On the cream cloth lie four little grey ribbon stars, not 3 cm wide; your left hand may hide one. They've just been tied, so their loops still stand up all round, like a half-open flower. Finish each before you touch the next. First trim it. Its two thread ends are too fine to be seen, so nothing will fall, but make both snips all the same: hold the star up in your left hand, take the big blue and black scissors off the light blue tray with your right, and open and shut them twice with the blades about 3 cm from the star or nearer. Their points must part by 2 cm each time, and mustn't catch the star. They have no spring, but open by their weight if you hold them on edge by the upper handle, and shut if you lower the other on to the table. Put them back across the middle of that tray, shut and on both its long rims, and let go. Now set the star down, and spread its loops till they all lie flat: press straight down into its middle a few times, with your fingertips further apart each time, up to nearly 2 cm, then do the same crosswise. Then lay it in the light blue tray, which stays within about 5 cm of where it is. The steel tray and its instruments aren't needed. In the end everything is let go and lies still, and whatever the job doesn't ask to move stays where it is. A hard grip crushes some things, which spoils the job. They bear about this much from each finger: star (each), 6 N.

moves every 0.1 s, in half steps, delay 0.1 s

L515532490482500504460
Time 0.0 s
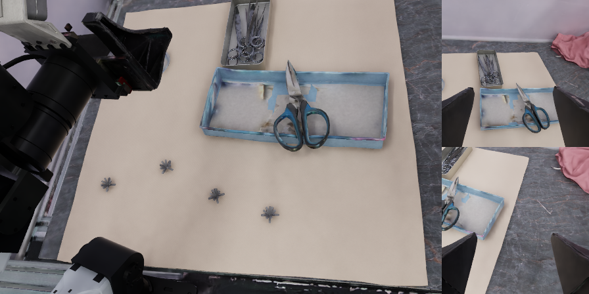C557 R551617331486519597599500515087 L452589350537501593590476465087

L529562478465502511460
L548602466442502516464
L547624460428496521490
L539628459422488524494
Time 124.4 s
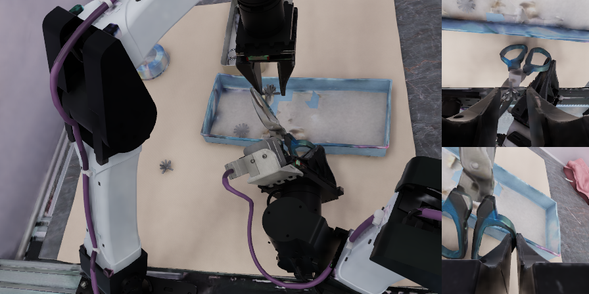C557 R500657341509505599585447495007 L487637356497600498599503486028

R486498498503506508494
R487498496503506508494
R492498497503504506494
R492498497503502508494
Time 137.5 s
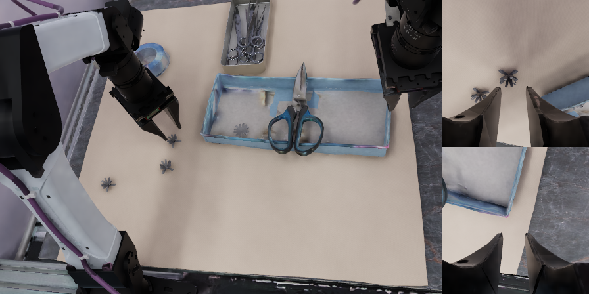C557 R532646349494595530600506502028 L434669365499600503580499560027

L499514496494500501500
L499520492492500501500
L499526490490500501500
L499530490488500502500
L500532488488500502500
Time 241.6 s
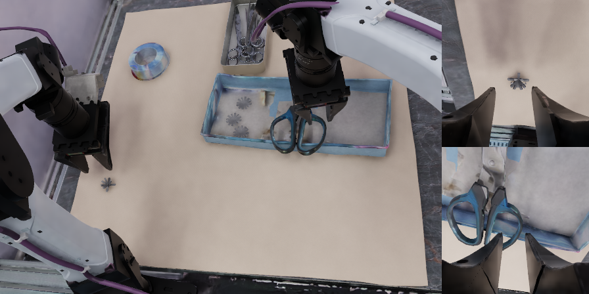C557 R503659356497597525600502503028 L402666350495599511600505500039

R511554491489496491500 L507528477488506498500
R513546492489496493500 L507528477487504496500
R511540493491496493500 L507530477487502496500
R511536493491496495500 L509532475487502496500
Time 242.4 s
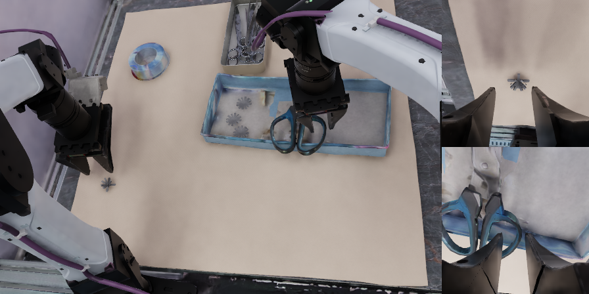C557 R503664355499597522600500504028 L402668349496600508600504498039

R507526493493496495500 L510542468481502494500
R505518493496498497500 L510538470483502494500
R503506496 L509532473485502496500
R503500496 L509528475487502496500
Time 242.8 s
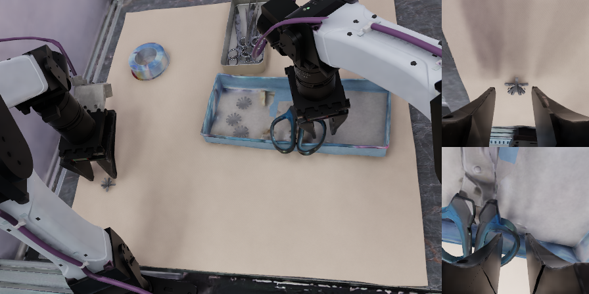C557 R504668355501598520600498505028 L403671348497600503600503498039

R501500496 L509526475487502496500
R501500496 L509526475490502497500
L509526475490502497500
L507522477490502497500
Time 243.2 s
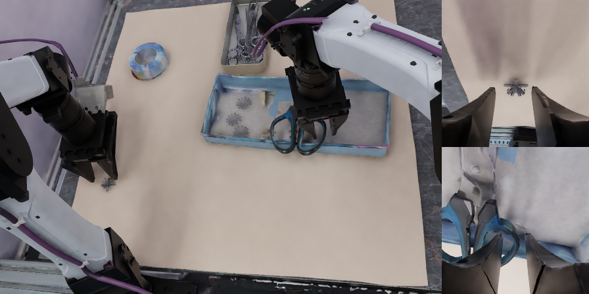C557 R504668354501598519600498505028 L403672347498600502600502498039

L504514485492502497500
R500494500 L501506496
R500494502
R500494502
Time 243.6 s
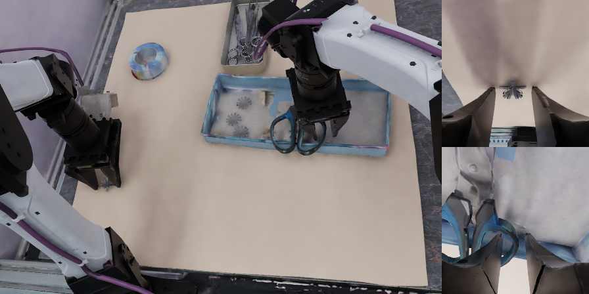C557 R505668354502598519600497506028 L404674345499600498600501497039

R498494502
R498494500
R498494500
R500494502
R500494502
R500494502
R498494500
R498494500
R498494500
R500494502
R500494502
R500494502
R498494500
R498494500
R500496500
R500492502 L500500502500500500486
R500492502 L500500502500500500486
R500494500500500500472 L498500502500500502490
R498496500500500502472
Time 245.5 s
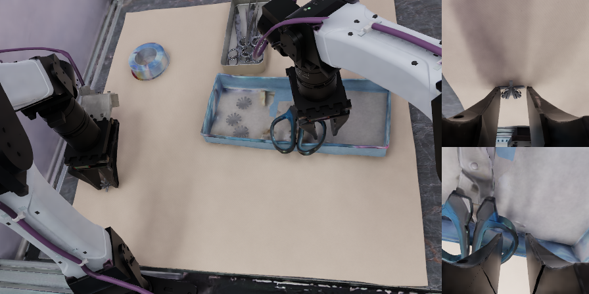C557 R505668354501598519600498505023 L404674345499600497600500496028

R498496502500500502483
R496500502500500502493
R496500501500498502493
R494500501500498502493
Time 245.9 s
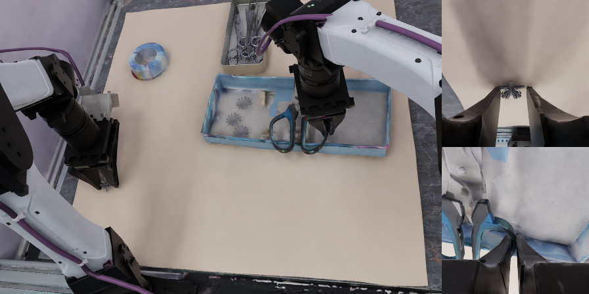C557 R506667355502598519600497504008 L404674345499600497600500496028

R494500501
R494500501
R496500501 L506468501
R496500501 L514434502
L548402510502500500500
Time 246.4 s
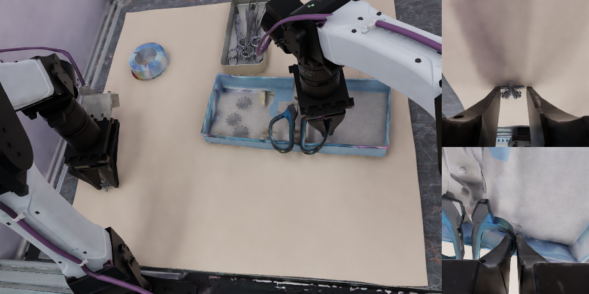C557 R506667354501598519600498504008 L405674344499600497600501496028

L575376518504500499500
R495466505507500505493 L605372519506500501500
R493434509513500508493 L620380509502498500500
R491406509520500514493 L625396498496494499500
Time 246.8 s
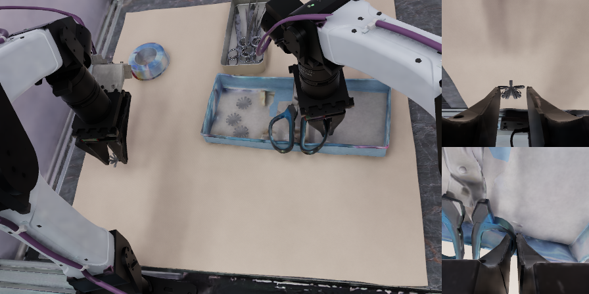C557 R505667355501598519600498504008 L416659350498600500599502489028

R491388507525500519493 L625402496494492499500
R494398497525500523493 L625408500496490501500
R495420491523502525493 L627416502494490501500
R494454485529502524493 L629426501492490501500
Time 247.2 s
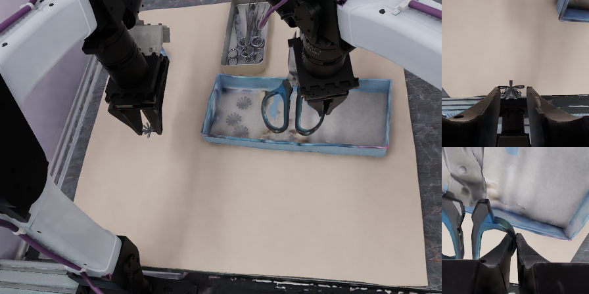C557 R505652355493595529600505505008 L435647354499600502599501485028

R490472485537504523493 L627430502492490501500
R484484484555504517493 L615442501494490501500
R473480491573506515493 L601452499494490501500
R468478502592510508493 L566476493494488503500
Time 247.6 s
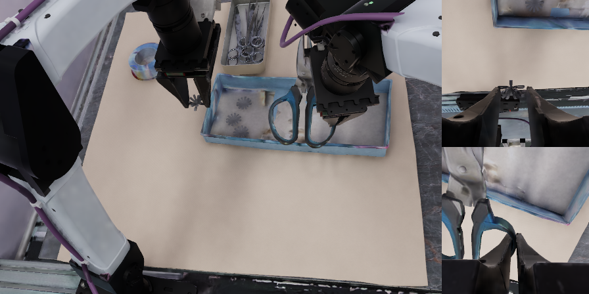C557 R508647347486591539599512507008 L458638357499600501598501482028

R469474512601514505493 L539494493494488503500
R477472523607518500493 L513498490496490502500
R481468527609518498493 L501492492498492500500
R490468530603518489493 L495486495500494500500
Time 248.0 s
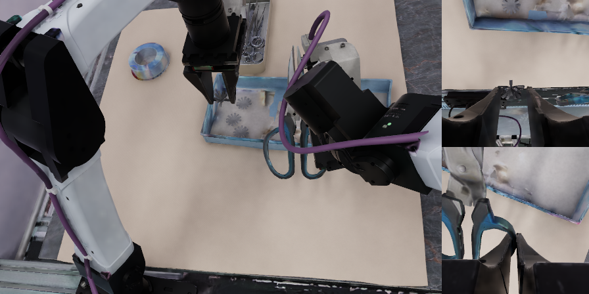C557 R505649337484571568599507515008 L468638357498600499599502483028

R494468529596518481493 L494484497500494500500
R498470531587520471493 L494484497
R502490528575520458493 L494484497
R513514521562522448493 L496486497
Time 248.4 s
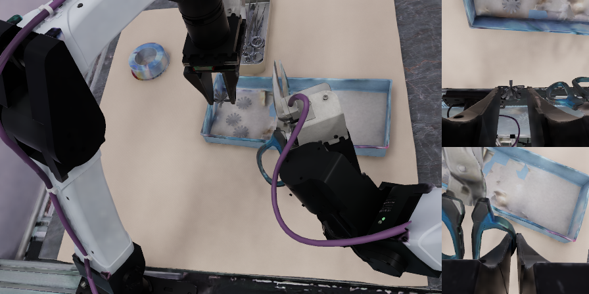C557 R501650337490535593598486516008 L468638357497600498599502485028

R520522514551522445493 L498486498
R521518509542520454493 L498490500
R521514505536518465493 L498490500
R520512501525516479493 L498492502
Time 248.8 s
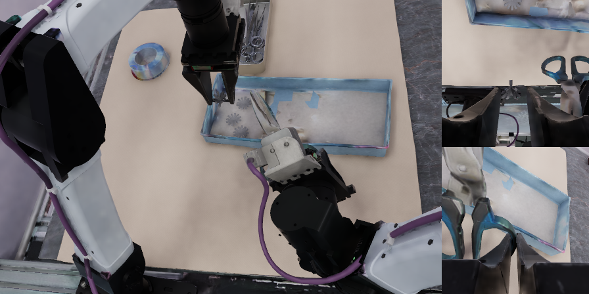C557 R501656339499515599590456508008 L467637356497600497599503486028

R518514500519514489493 L498494502
R516512498512512496493 L498494502
R514514498508510501493 L498496502
R512516496504508501493 L498496500
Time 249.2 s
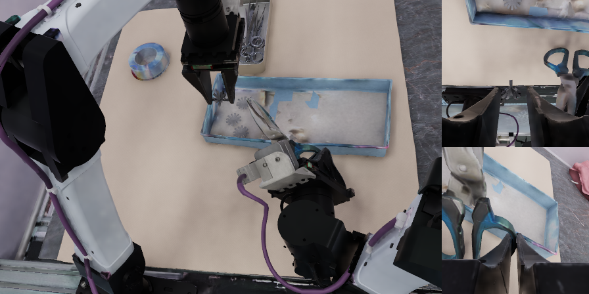C557 R502656339503507600586449501008 L467637356497600497599503486028

R510518497502506502493
R507522495
R507524495
R507524495
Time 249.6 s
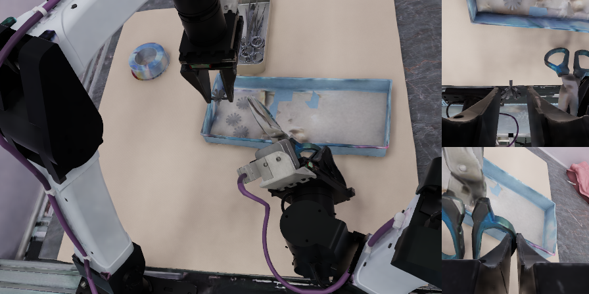C557 R502655339504505600586450499008 L467636357498600498599502486028

R507522495 L500504500
R506512497 L500504500
R506506497 L500504500
R504506499 L500504500
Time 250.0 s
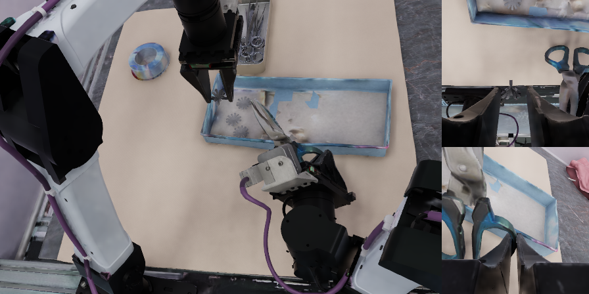C557 R503657339505505600587450498008 L467636357498600499599502486028

R504506499 L500504500
R502506500 L500504500
R502506500
R502506500
R502506500
R502506500
R502506500
R502506500
R502504500
R502506500
R502504500
R502504500
R502504500
R502504500
R500504500
R500504500
R500504500 L532502496
L563502492
R500504500 L591502488
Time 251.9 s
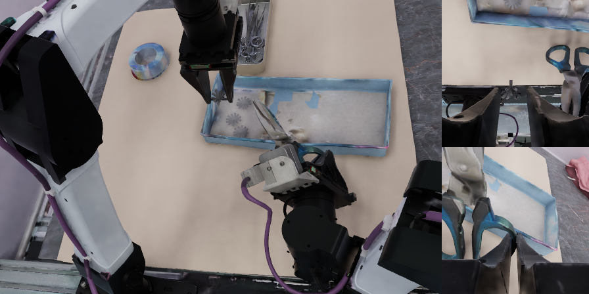C557 R503657339506504600587451497008 L468636356497600498599502487028

L609500488
L591498488
L567496489
L535496493
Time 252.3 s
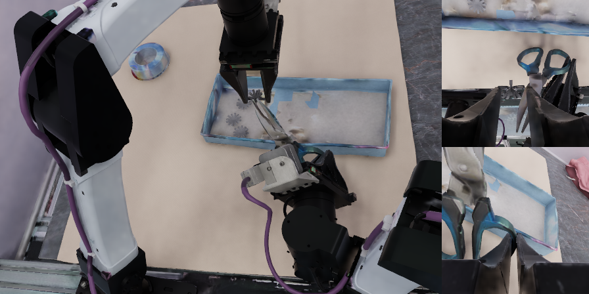C557 R503658339506504600587451497008 L481637355498600499599502484028

L518494496
L510496497
L508496499
L508496501
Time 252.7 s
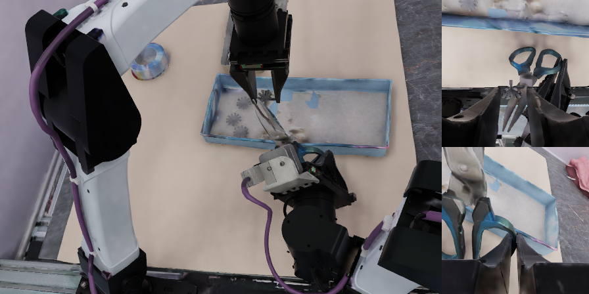C557 R503658339506504600587451497008 L485637354498600499599502486028

L508496501
L508498501
L504500498
L501500496
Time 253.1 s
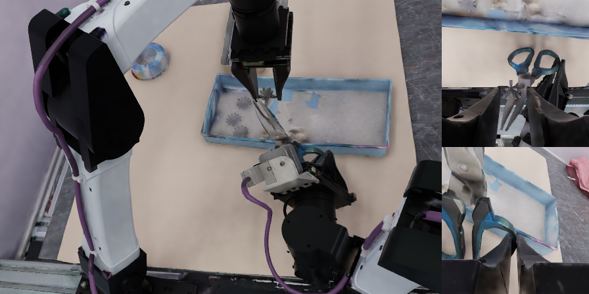C557 R503658339506504600587451497008 L485637354498600499599502487028

hold
hold
hold
hold
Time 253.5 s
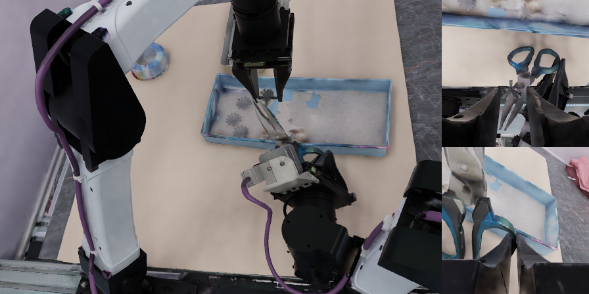C557 R503658339506504600587451497008 L486637354497600498599503486028

hold
R508504497501502508493
R514508496504504516493
R522508495504504514493
R529508492502504512493
R535500493499500496493
R537494493498498486493
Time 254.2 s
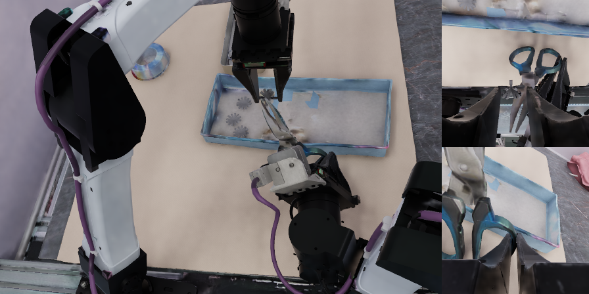C557 R505658338506504600590456496008 L486637354497600498599503486028

R530490496498498482493
R528484496494494472493
R528480498494492467493
R528476496493490461493
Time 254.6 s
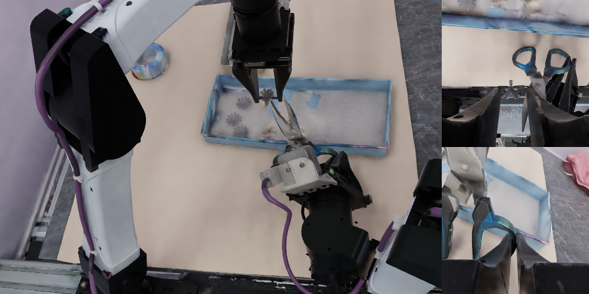C557 R509658338506504600587452497008 L486637354497600498599503486028

R524476497495490460493
R514480498496492470493
R508484499499494480493
R504488499498496486493
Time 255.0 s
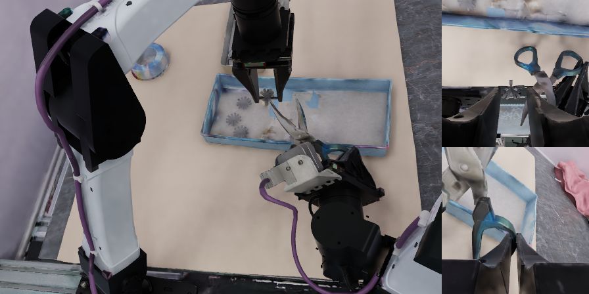C557 R513656338504506600580440500008 L486637354497600498599503486028

R504490499499496490493
R500500500500500500493
hold
hold
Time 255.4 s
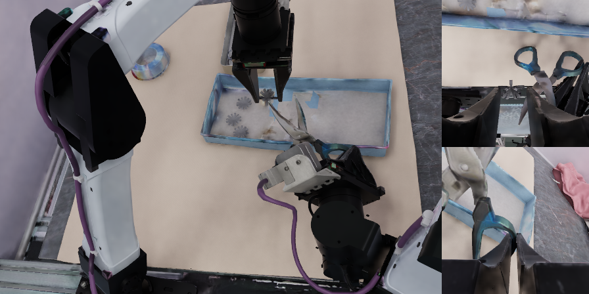C557 R513655338504506600579438501008 L486637354497600498599503486028

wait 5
R492506499501502506493
R486510498502504514493
R474512499503506522493
R467510498505506526493
R463512497506508528493
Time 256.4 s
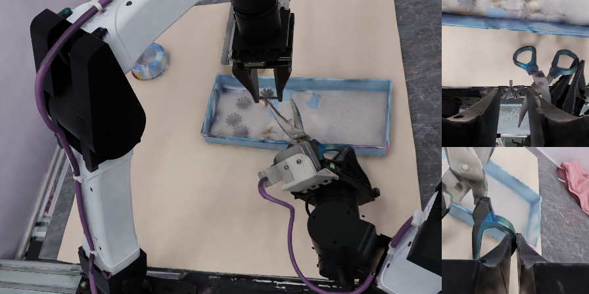C557 R510656338504506600583444499008 L486637354497600498599503486028

R461510497504510528493
R463506497503508522493
R467504498502508518493
R473500497502508512493
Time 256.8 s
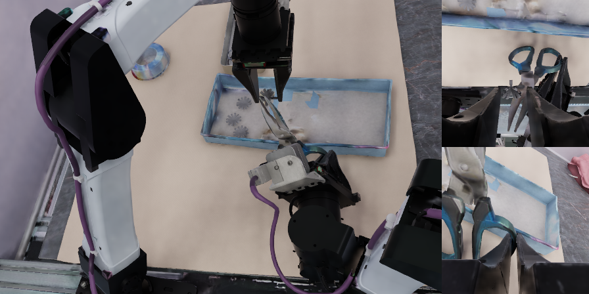C557 R504658339505504600589454497008 L486637354497600498599503486028

R475500497501506508493
R483496496501506504493
R483498496
R493500495501500506493
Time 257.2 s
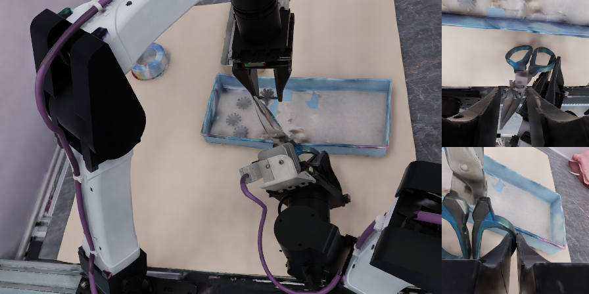C557 R502658339508504600590456494008 L486637354497600498599503486028

R499500494503500508493
R507498493503498508493
R515498492501498504493
R525492491499496494493
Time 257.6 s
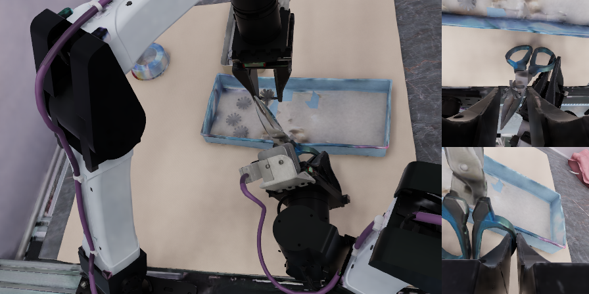C557 R502659339509504600590457494008 L486637354497600498599503486028

R531486492498496484493
R529484492498496482493
R526480495497494476493
R522480495497494476493
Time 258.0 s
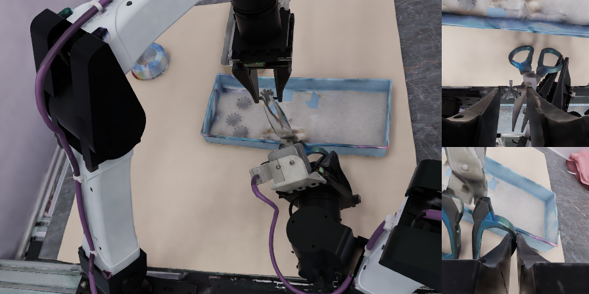C557 R505658338508504600589454495008 L486637354497600498599503486028

R522480497497494474493
R520480495497494476493
R520478497497494474493
R522476497496492470493
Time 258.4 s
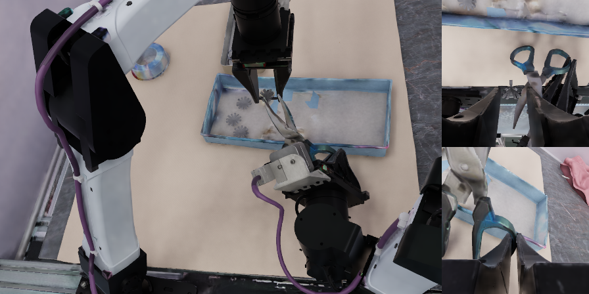C557 R508657338506505600585447497008 L486637354497600498599503486028

R518478498497494474493
R512480496497494480493
R506484497498496488493
R504486498499498492493
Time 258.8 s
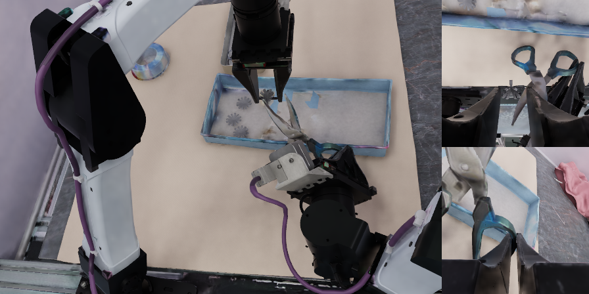C557 R510655338505507600580440500008 L486637354497600498599503486028

R500500500500500500493
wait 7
R494506497501502508493
R485510494504502516493
R475514495505504522493
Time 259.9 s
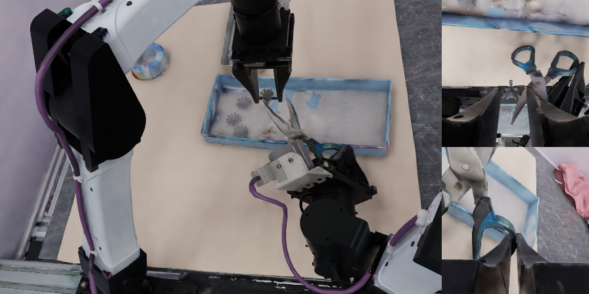C557 R510655338505507600579439500008 L486637354497600498599503486028

R467514496505506526493
R463510497506506528493
R467510496503508526493
R475508495503506522493
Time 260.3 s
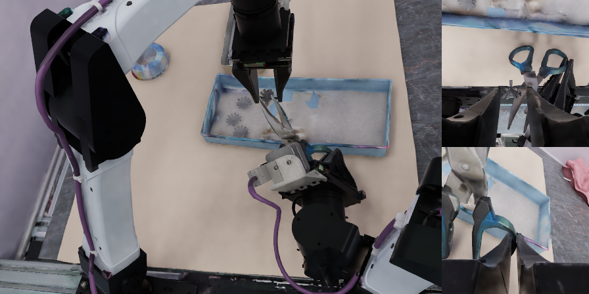C557 R506657339505505600586449498008 L486637354497600498599503486028

R477506497502506518493
R479502497502506514493
R477500497502506512493
R477500497501506510493
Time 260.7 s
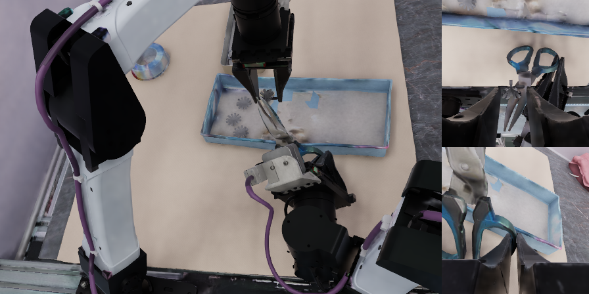C557 R503658339506505600589455497008 L486637354497600498599503486028

R479498497503506508493
R483498496503504506493
R486500498503502506493
R488498498501500506493
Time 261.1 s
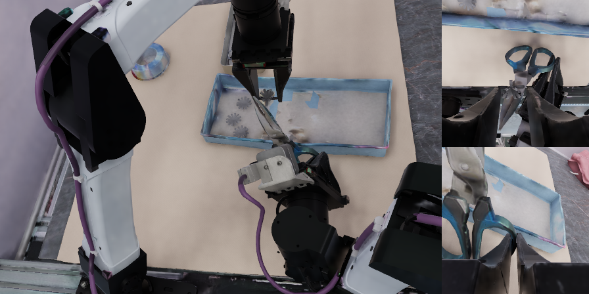C557 R501658339509504599589455494008 L486637354497600498599503486028

R488496498501500506493
R488496498
R500500500500500500493
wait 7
L468500516
L436500533
L414514537504500498500
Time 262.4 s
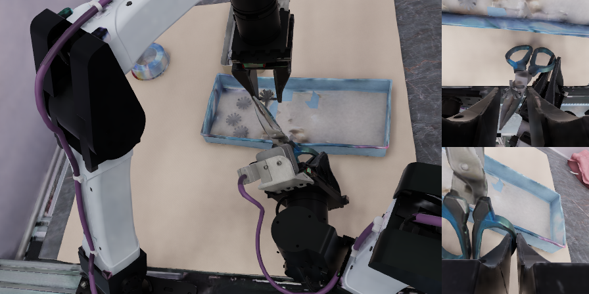C557 R501658339509504599589455494008 L485637354497600498599503486028

L403526543508502497500
R500484502489496524493 L396546540514506496500
R501470504480490545493 L397558546517510494500
R499458508468486563493 L390568555522510495500
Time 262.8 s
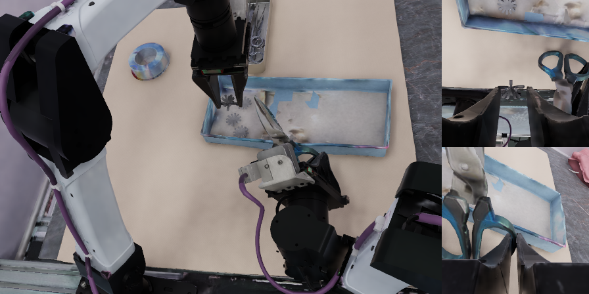C557 R502659339508507599590457495008 L468642357497600497599503490028

R491446507463486575493 L385570565526510495500
R482438518457492584493 L386572569528512494500
R477440521452496583493 L386574569528512496500
R470446530441498572493 L406570565526512497500
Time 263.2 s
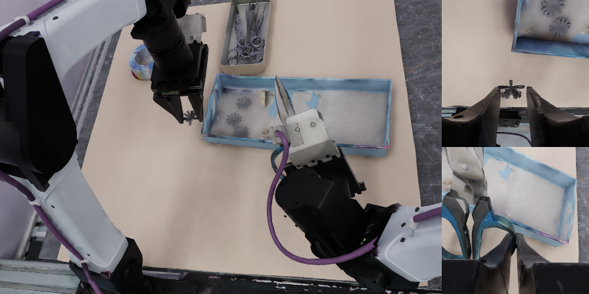C557 R505657339501527596596473507008 L451652360499600501600501491028

R462448533436500563493 L427564558524514497500
R462450535428500554493 L461558543514514498500
R468454532426500548493 L484554530502512500500
R470466530424500538493 L494548519496510501500
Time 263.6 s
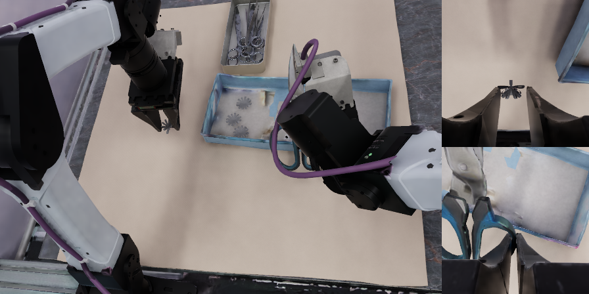C557 R505655346493562578600500510008 L437662365500600509599501489028

R473484526421500528493 L497550508490506501500
R475498521427500515493 L497540506492504501500
R476496519434500507493 L497528506494504501500
R476496515451500496493 L497520506
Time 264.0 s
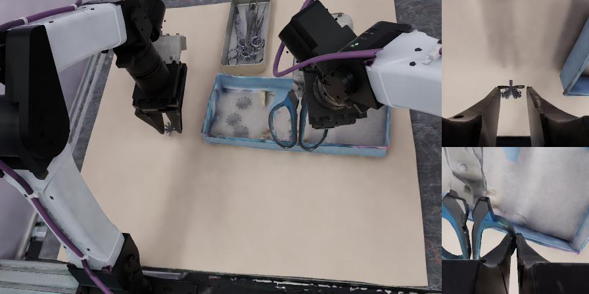C557 R505657352489588547599510504008 L437666366499600506599501487028

R480496517464500491493 L497518504
R489498511478502489493 L497518504
R493498511489502489493 L497518506
R494494513497502494493 L499516506
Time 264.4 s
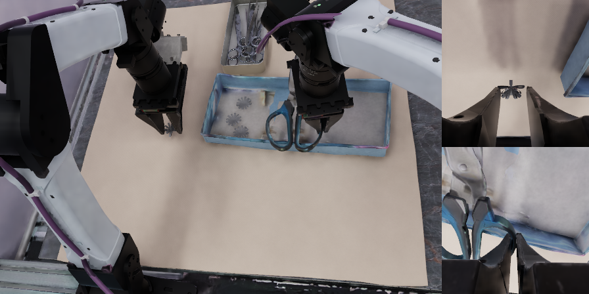C557 R504663353497597523600502503008 L437667366499600505599502486028

R488490520506502499493 L499508506
R484482528513502504493 L499500508
R478474533517502508493 L501494508
R476474535517502508493 L501494508
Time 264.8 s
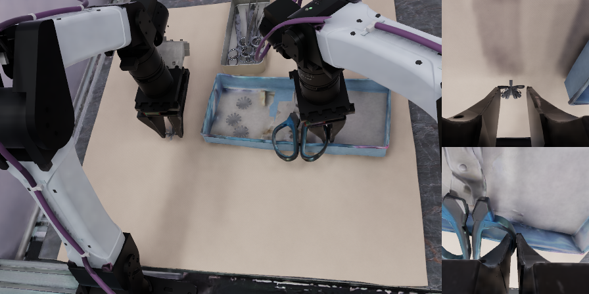C557 R506667351502599515600497503008 L436670366499600503599502485028

R476474535517502510493 L503494506
R476474535517502510493 L503494506
R476476535517502510493 L502494504
R478476535517502510493 L502496502
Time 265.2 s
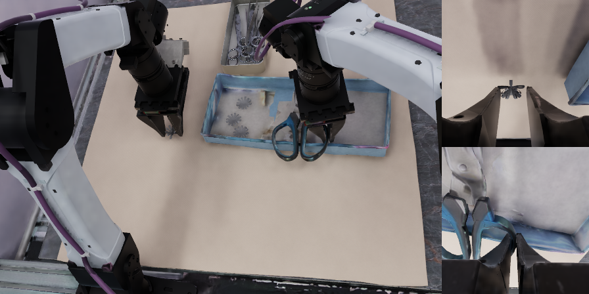C557 R506667351502599515600497503008 L436669366499600504599502485028

R480476533517502508493
R480478531515502508493
R483480526515502506493
R488484520511502505493
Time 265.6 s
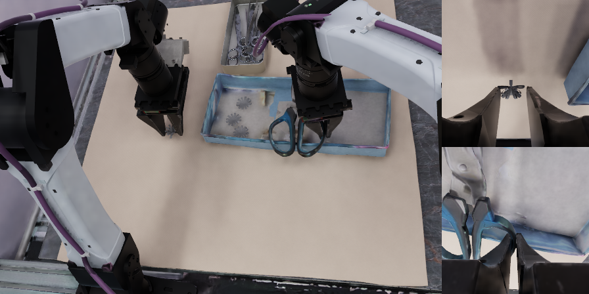C557 R504665353500598519600499503008 L436669366499600504599502485028

R495492509506502501493
R498494502
R500494500
R500494498
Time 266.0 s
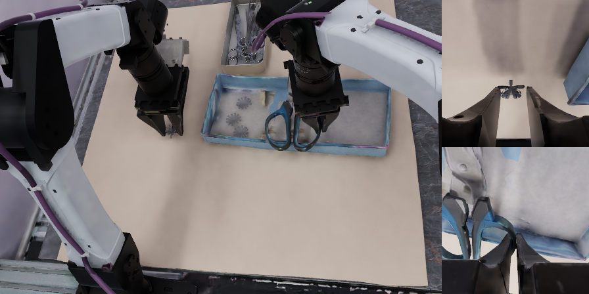C557 R503664355499598522600500503008 L436669366499600504599501485028

R500494498
R500494498
R502494498
R502494498
R502494498
R502494498
R502494498
R502494498
R502496498
R502496498
R502496498
R502496498
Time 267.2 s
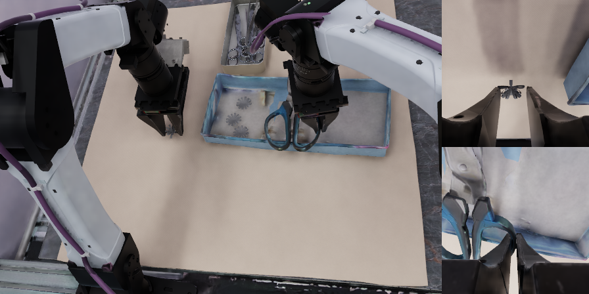C557 R503664355499598522600500502008 L436669366499600504599501485028

hold
hold
R502504498
R502504498
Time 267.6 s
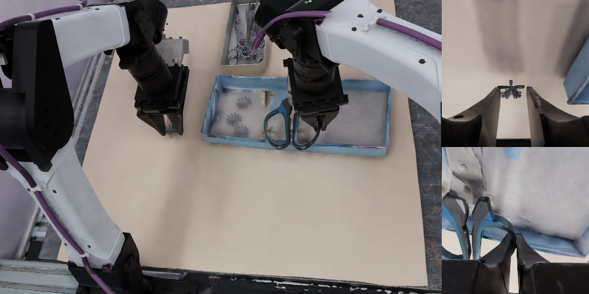C557 R503663355499597523600501502008 L436669366499600504599501485028

R500504500
hold
R506508497498508498493
R509512495496518497493
R509520493494518497493
R509526493493514495493
R509528493493508495493
